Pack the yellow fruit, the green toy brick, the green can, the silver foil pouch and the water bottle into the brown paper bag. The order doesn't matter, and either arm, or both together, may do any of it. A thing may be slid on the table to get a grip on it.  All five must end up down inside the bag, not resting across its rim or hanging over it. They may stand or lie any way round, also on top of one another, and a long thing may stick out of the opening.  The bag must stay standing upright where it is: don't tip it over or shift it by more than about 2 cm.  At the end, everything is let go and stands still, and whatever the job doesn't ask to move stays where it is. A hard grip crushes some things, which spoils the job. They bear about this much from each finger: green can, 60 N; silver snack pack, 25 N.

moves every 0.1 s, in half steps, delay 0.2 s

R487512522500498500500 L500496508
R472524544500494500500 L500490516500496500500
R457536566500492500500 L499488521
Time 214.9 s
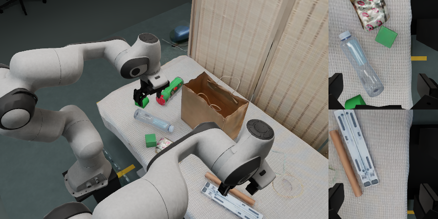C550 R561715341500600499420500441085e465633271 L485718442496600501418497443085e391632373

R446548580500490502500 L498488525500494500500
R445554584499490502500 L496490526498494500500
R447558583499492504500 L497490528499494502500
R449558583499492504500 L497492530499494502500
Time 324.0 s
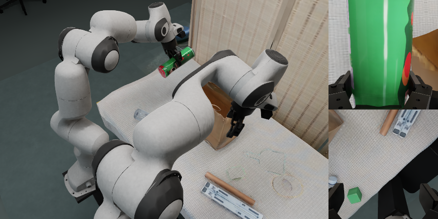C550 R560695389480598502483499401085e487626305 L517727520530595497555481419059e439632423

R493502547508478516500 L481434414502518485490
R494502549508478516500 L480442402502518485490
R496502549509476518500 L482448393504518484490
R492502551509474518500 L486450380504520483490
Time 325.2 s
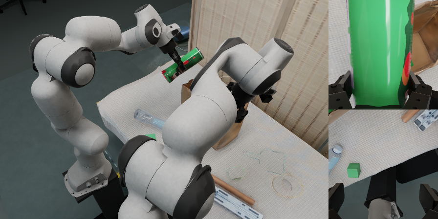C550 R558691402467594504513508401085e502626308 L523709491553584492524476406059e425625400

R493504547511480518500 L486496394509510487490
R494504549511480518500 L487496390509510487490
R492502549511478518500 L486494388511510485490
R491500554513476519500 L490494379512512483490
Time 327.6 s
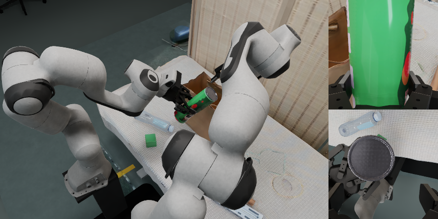C550 R553685424447584507551539423085e526635318 L535717433580559491489498401059e404627382

R499516521502494508500 L477504475
R499518521502494508500 L478500479
R500518518501496506500 L479500481
R500518516500496506500 L479498481
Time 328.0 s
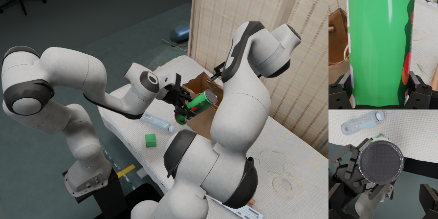C550 R553684425446584508551540424085e527636318 L535718431581558490488500401059e404627382

R500516516500496506500 L479498481
R501514512 L479496483
R503508505 L482494486
R506504499 L486490493
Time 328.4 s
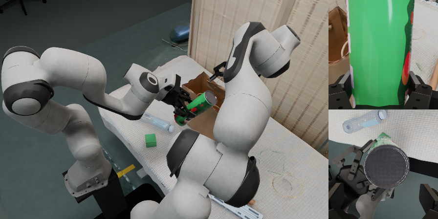C550 R552686427443582507552543426085e529637320 L534719430580559490488500401059e402627382

R505498495 L491492498
R502496493 L496494501
R499496496
R499498496 L504502501
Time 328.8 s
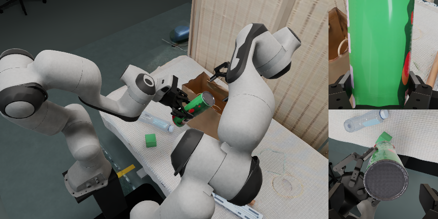C550 R553687428442581507551543426085e531639321 L532717429581557490488501401059e399628381

R499500494 L506504500
R499500494 L506504500
R499500494 L507504502
R499500494 L505504503
R499500494 L505504503
R497500495 L505504503
R497502497 L505504503
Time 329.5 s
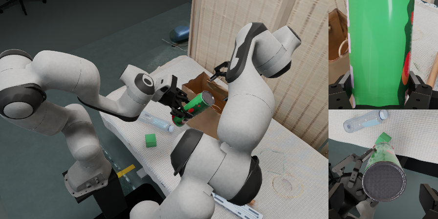C550 R553687428443582506552543426085e531638321 L532717429582557490488501401059e398628381

R497504497 L505504503
R498504499 L505504503
L505504503
L505502503
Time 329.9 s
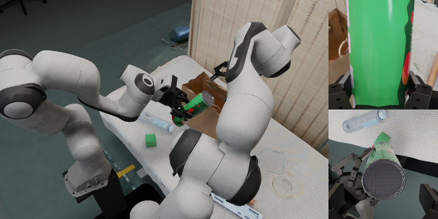C550 R553686427443582506552542426085e530638321 L532717429581557490488501401059e398628381

L505500503
hold
hold
hold
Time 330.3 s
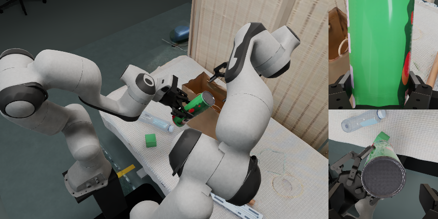C550 R553687427443582506552541425085e530638321 L532718429581557490488500401059e399628381

hold
hold
hold
hold
hold
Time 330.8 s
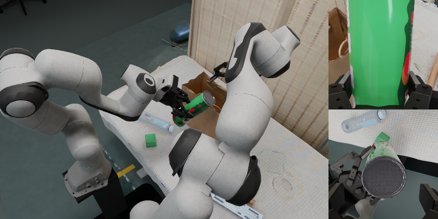C550 R553687427443582506552541425085e530638321 L533717429581557490488500401059e400628381

hold
R489514499
R478530495
R468544496
R461548493
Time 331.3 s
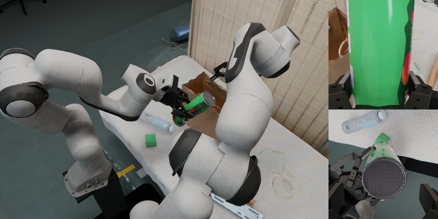C550 R553687427443582506552541425085e530638320 L533717429581558490488500401059e400628381

R463542493
R467534494
R474526494
R476518496
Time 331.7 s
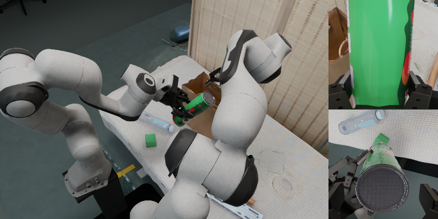C550 R548695427444582506551540424085e527636319 L532717429581558490488500401059e400628381

R479514497
R481512499
R482512500
R484508500
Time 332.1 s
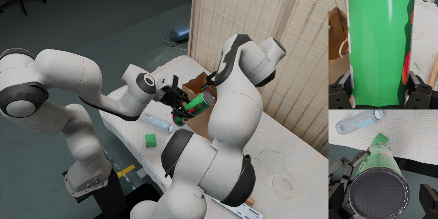C550 R546698427444583506551540424085e525635319 L532717429581558490488500401059e400628381

R486506501
R486502501
R488500501
R490498500
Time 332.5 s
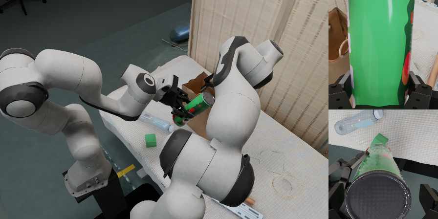C550 R545700427444583505551540424085e525635318 L532717429581558490488500401059e400628381

R490496500
R492494500
R492494502504498501460
R494496500504498501460
